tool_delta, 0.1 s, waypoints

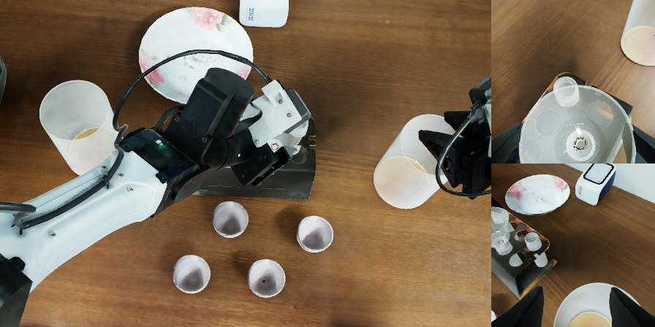R 279 626 311, -55 49 68, 79 4 61, 44. L 74 704 338, 63 64 44, 52 8 -85, 66. Camera 856, 4 92 38, 100 -4 0

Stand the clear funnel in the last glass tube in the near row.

R500499500501500499501 L500499500501501500524
